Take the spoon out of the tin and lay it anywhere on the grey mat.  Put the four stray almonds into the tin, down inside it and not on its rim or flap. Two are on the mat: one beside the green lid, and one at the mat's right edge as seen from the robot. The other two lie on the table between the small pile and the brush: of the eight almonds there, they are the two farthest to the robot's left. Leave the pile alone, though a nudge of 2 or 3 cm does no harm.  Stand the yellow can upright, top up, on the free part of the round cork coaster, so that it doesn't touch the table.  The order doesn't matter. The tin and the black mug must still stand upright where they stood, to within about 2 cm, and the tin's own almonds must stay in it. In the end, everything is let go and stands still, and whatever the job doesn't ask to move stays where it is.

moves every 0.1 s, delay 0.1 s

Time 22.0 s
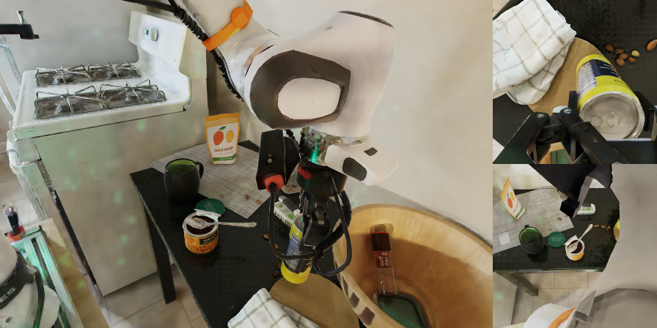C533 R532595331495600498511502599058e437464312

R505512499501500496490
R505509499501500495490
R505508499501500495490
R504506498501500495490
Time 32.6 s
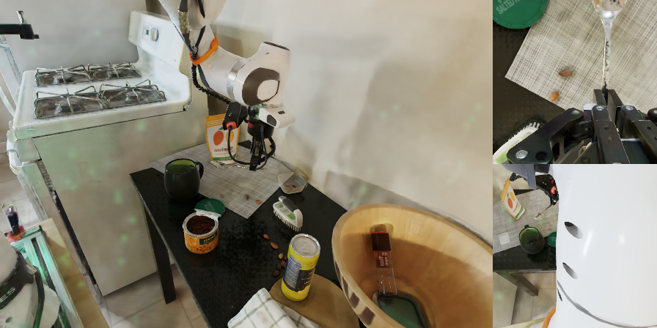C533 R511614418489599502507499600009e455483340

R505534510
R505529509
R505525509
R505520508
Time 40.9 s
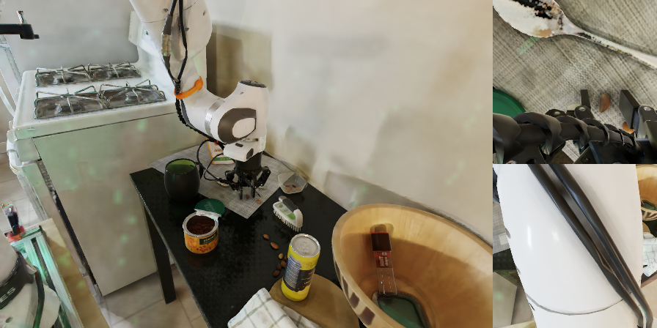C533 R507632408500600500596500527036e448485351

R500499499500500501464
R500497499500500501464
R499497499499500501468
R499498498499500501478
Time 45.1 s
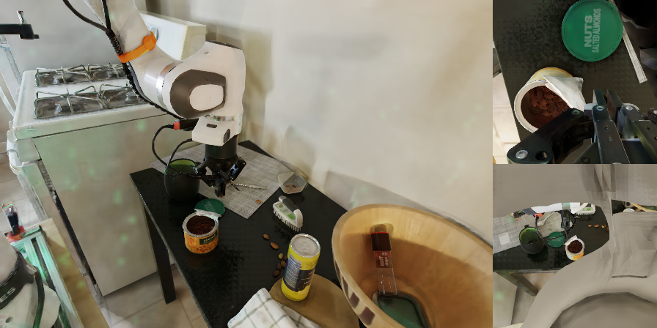C533 R487608378496600497587504549009e426462323

R485498470503495497491
R484500465504494497491
R489499473504496497491
R492506479504497496491
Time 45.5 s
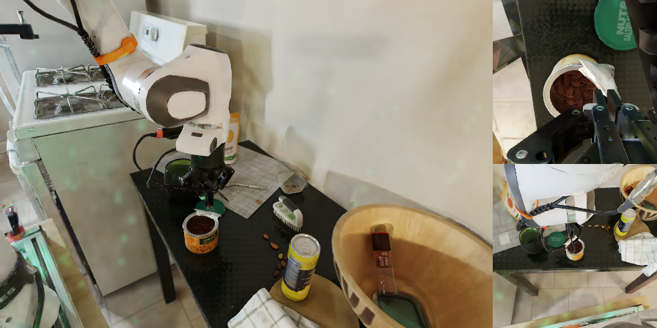C533 R481608368496600497584505553009e422460318

R495512485503498496491
R497517487503498497491
R500515491503498497491
R504515495503499497491
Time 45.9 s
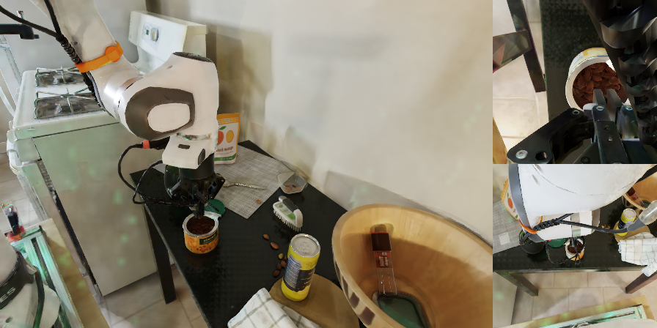C533 R477612363497600498583503556009e420459316

R507516499502500498491
R509516502502501498491
R510517503
R510517503502501498491
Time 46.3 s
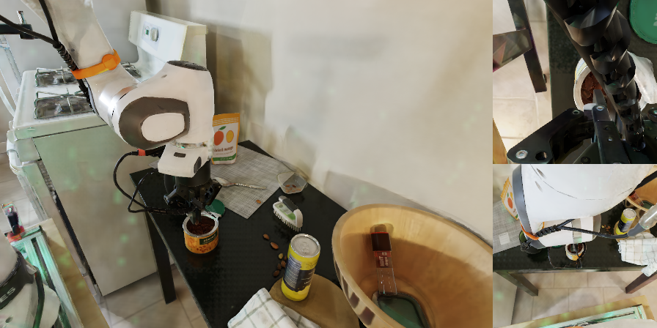C533 R476614362497600498583503556009e421460317

R510516503502501498491
R510516503502501498491
R511514504502501498491
R511511504502501498491
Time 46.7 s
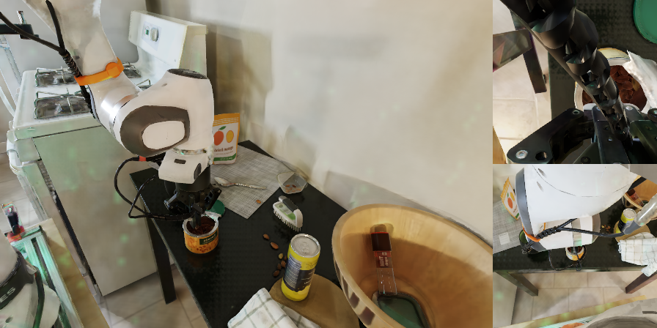C533 R476618362497600498583503556009e424461319

R511508504502501498491
R511506505503501498491
R512504505503501498491
R511504505503501498491
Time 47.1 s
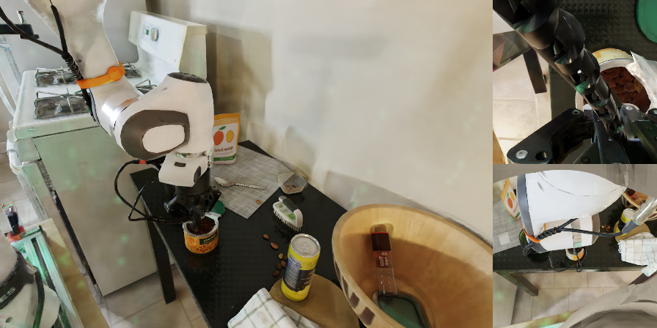C533 R476619362498600499583502556009e425461321

R509504503
R507504502
R504502502
R502501502
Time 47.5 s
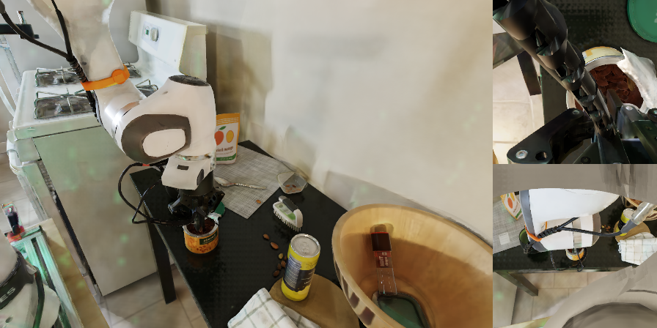C533 R478620363499600500583500556009e426462322

hold
hold
R499499501
R498499501
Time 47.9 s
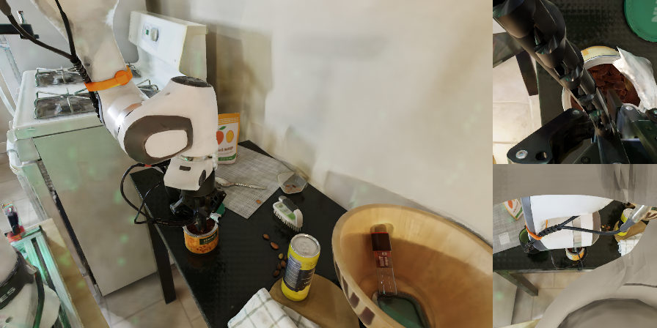C533 R479620363499600501583500556009e427462322

R498499501
hold
hold
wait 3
R500499499500500500514
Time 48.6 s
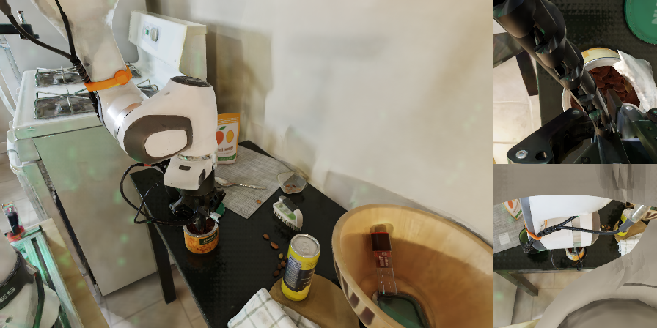C533 R479620363499600501583500556009e427462322

R500499499500500500512
R500499499500500500512
hold
R500483499500498500500
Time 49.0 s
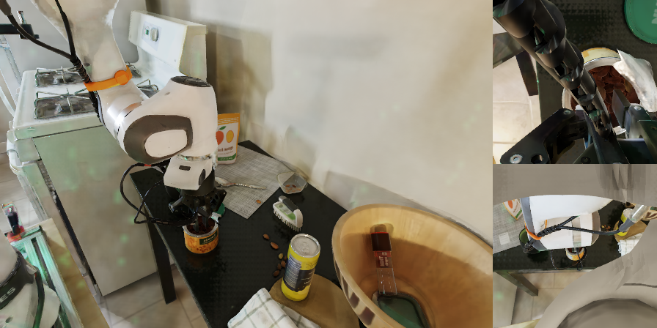C533 R479620363499600501583500556022e426462322

R500468499500496500500
R509459510499492500515
R519455519499489500515
R527468528499489500511
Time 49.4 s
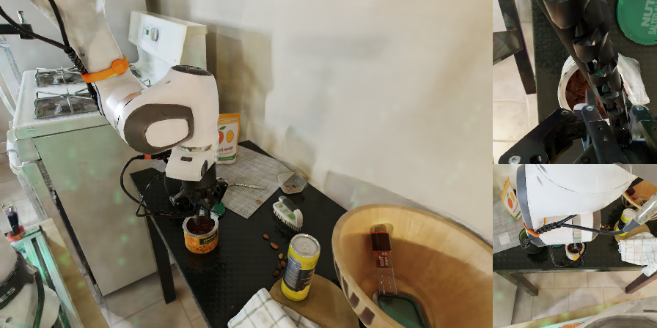C533 R481612366500600502580499560034e423460319

R531484531498490501500
R532499532497491501500
R533509533497492502500
R534515535496492503500
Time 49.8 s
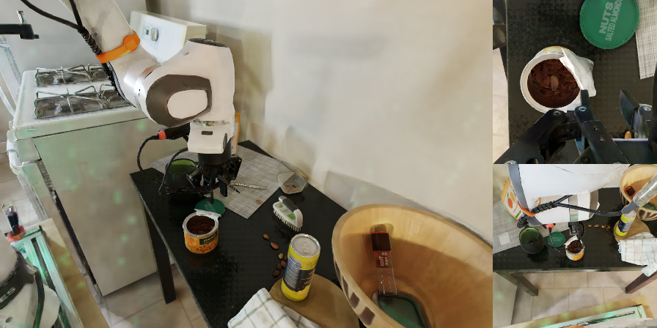C533 R490605376502600503574496567036e424461320

R535517536496493503500
R535516538497493503500
R535516540497493503500
R534515540497493503500
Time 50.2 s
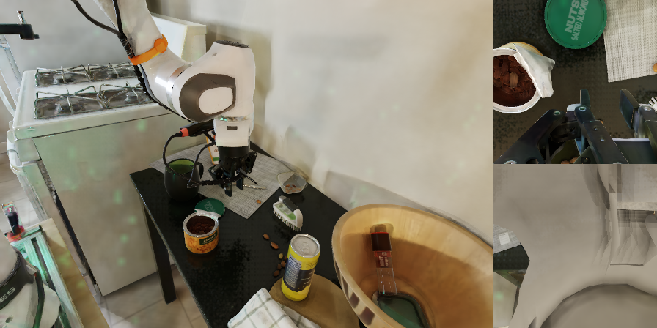C533 R501608385502600502570497572036e432465328

R534518540497493503500
R533522539498492503500
R532524538498492503500
R525534530498494504500
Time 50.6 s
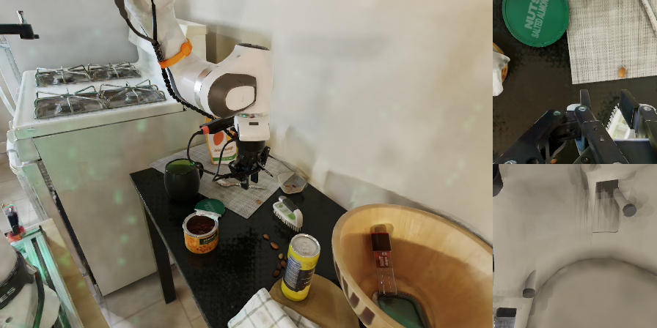C533 R511611396502600502564497577036e440471336

R519540523498497504500
R513543516498498504500
R509534511498499503500
R506529509
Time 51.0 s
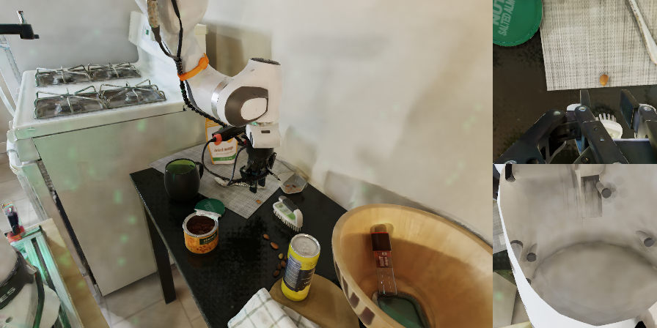C533 R515620401500600500562500578036e446478342

R505525508
R503522507
R503521506
R503520506
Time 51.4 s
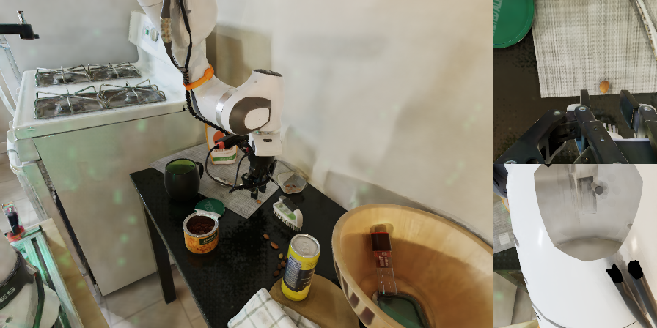C533 R515625401500600499562501578036e449481345

R502517506
R502516506
R502516506
R502517505
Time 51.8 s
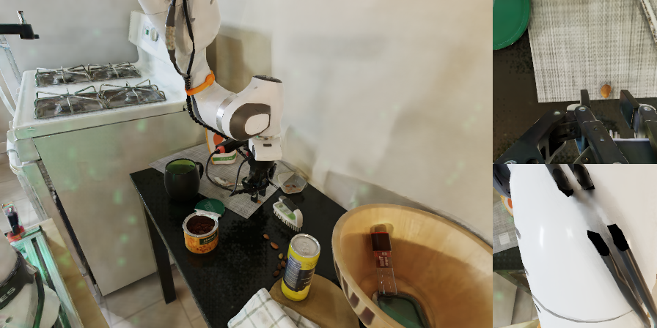C533 R516628401500600499562501578036e450483346

R501515505
R501513505
R501510505
R501508506
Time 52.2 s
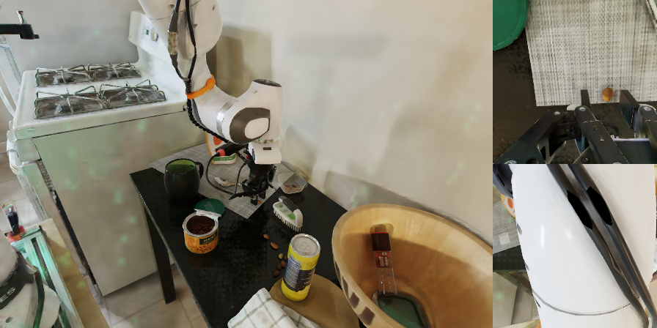C533 R516630401500600499562501578036e451484347

R501507506
R501507505
R501507504
R502505502
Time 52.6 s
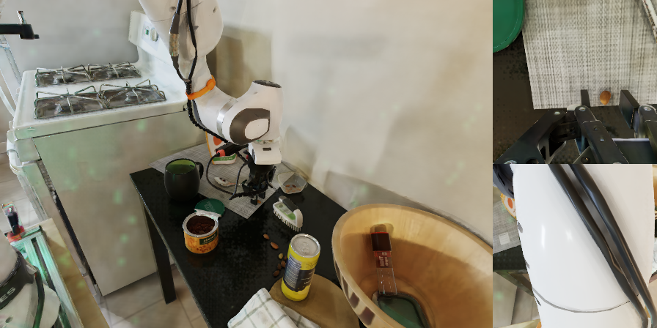C533 R516631402500600499562501579036e452485348

R502503501
hold
hold
hold
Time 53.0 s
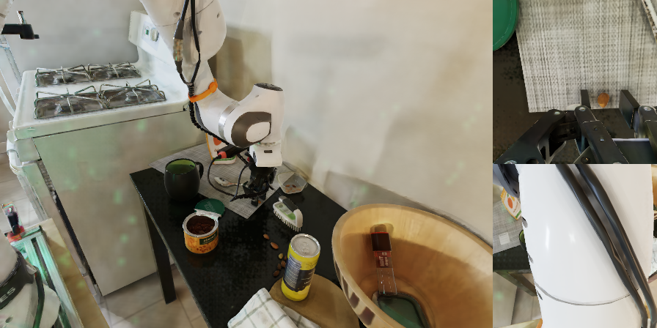C533 R516632403499600500562501578036e453486348

R499499500
R499499499
R499499499
R499499499
R499499499
R499499499
R499499499
R499499499
R499499499
R499499499
R499499499
R499499499
R499499499
R499499499
R499499499500500500464
R499499499500500500464
R499499499500500500468
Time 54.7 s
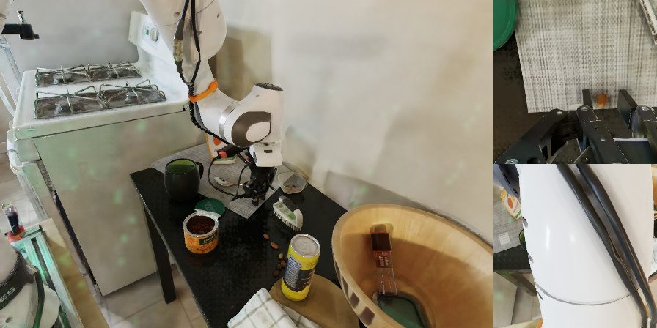C533 R516632403499600500562501579022e453486348

R499499499500500500478
R499499499500500500488
R499499499500500500491
R499499499500500500491
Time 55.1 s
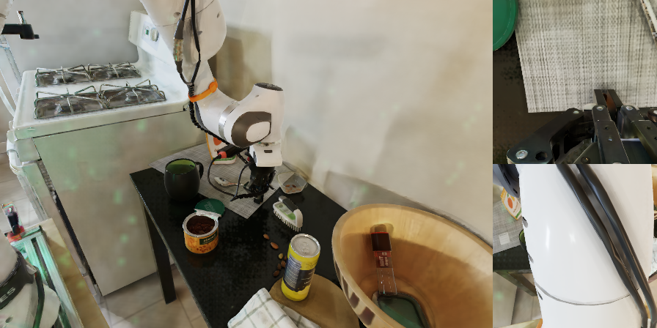C533 R516632403499600500562501579009e453486348

R499499499500500500491
hold
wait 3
R498485498
R496469495500502500491
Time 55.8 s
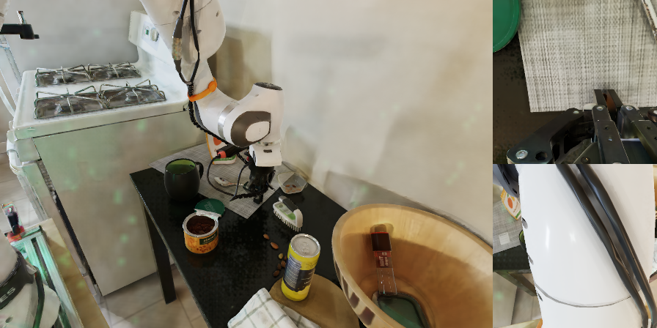C533 R516631403499600500562501579009e451484346

R490449489
R484435482499504501491
R471436468499505501491
R461443457499506501491
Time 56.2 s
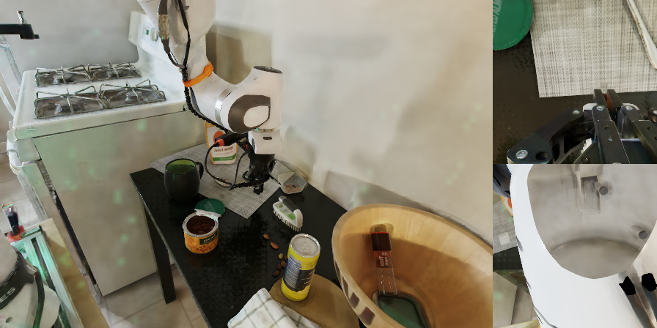C533 R514617400500600502563499578009e445477341

R455463452498506501491
R453479452498506501491
R456489455498506501491
R470495469499505500491
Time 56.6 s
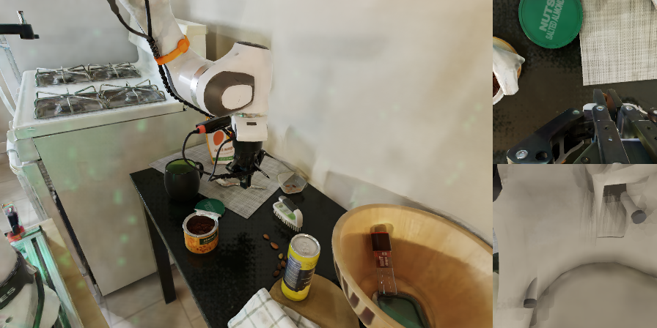C533 R502608387498600501566501575009e435467330

R474496472499504499491
R475497472500504498491
R472498468500504498491
R480497476500504498491
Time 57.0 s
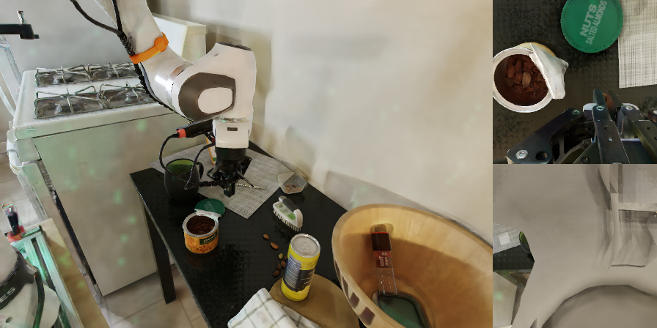C533 R493608379497600500568502574009e428463324

R479496474500504498491
R478496473500504498491
R475498469500504497491
R482497476500504497491
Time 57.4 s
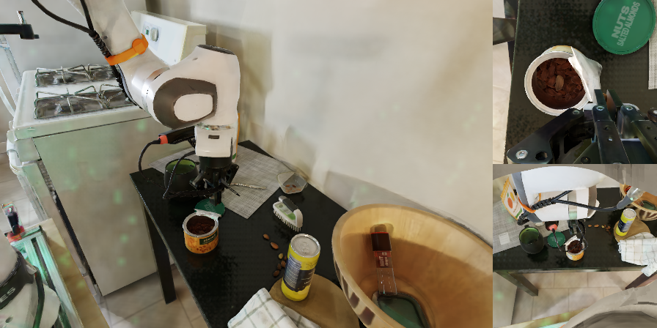C533 R485609371497600500569502572009e423461319

R486504480500503497491
R491510484500503497491
R493515486500503497491
R497514489500502498491
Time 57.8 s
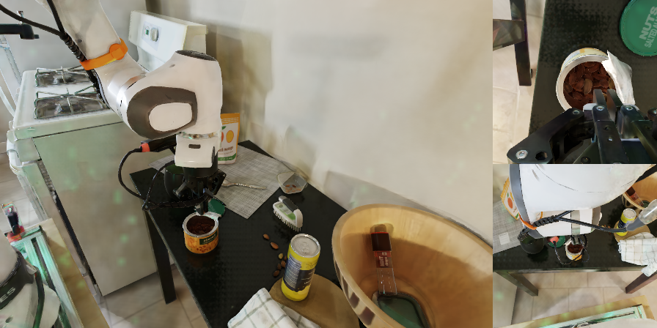C533 R478611365498600501570501571009e420459316

R502514494
R506514498
R508515500
R509516501
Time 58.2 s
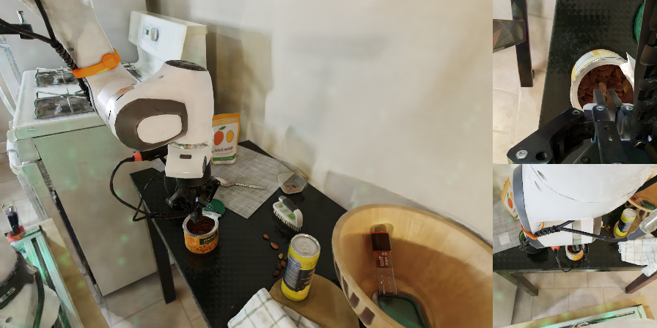C533 R476614363498600501571500571009e421460317

R509516502
R509515502
R509515502
R509513503
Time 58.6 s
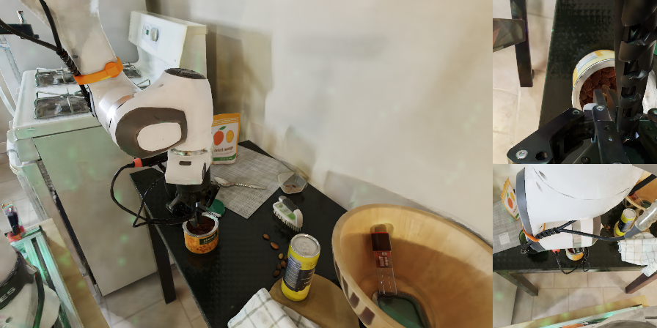C533 R476617362498600501571501571009e423460319

R509510503
R509507504
R509505504
R510504505
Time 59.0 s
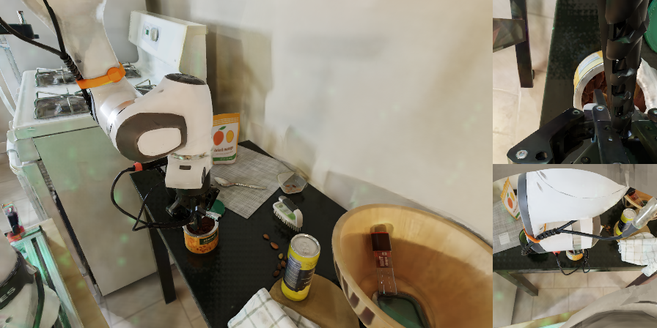C533 R476619362499600501571501571009e425461321

R509504504
R507503503
R505503502
R502502501
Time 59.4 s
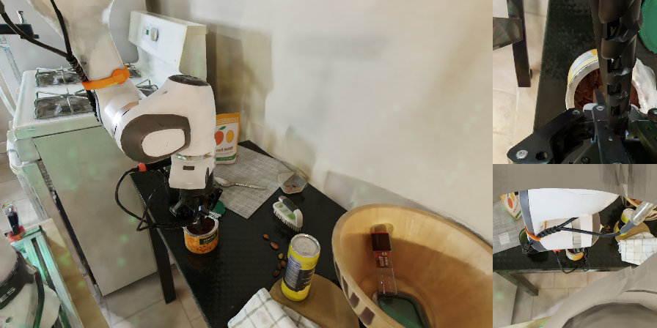C533 R478620363499600501571500570009e426462322

hold
hold
R499498500
R499498500
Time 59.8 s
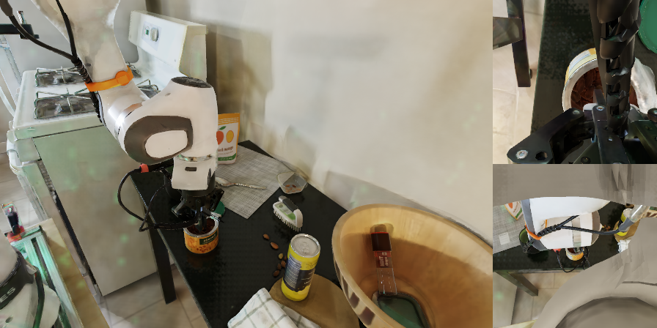C533 R479620363499600501571500570009e427462323

R499498500
R499498500
R499498500
R499498500
R499498500
R499498500
R499498500
R499498500
R499498499
R498499499
R498500499
R498500498
R498500498
R498500499
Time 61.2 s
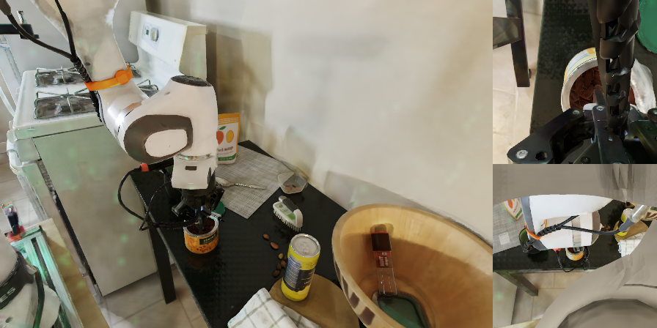C533 R479620363499600501571500570009e427462322

hold
hold
hold
hold
R500500500499500500514
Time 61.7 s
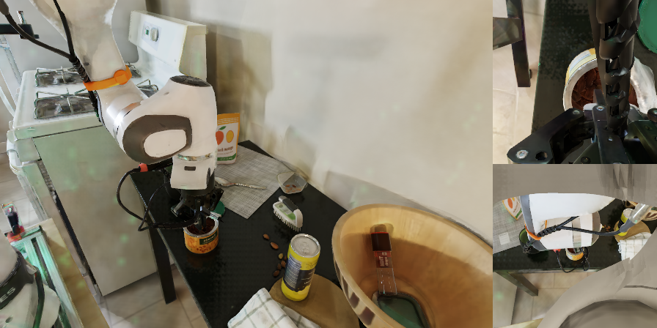C533 R479620363499600501571500570009e427462322

R500500500499500500512
R500500500499500500512
hold
R500485500500501500500
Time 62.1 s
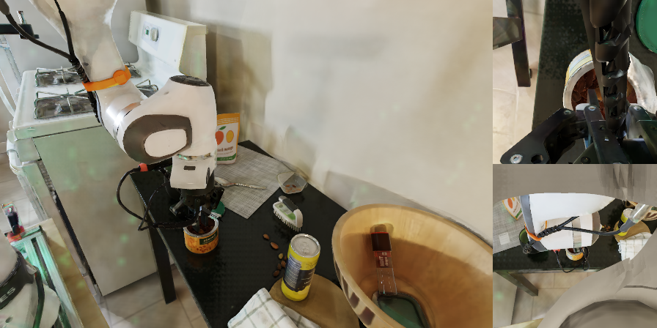C533 R479620363499600500572500570021e426461321

R500470500500502500500
R514461501500504500515
R529457502500505500515
R542471502500505500512
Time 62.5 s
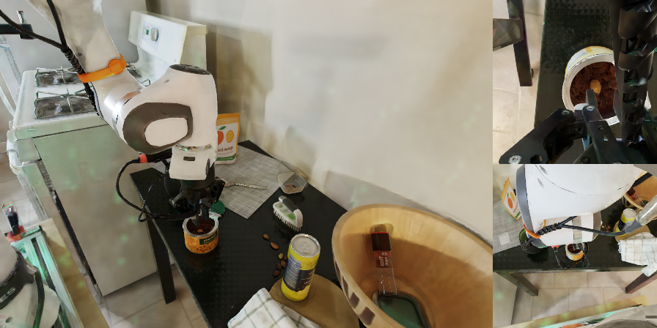C533 R481612364500600501574500568034e423460318

R550488503500505500500
R551503503499504501500
R552514504498502502500
R553519506498501503500
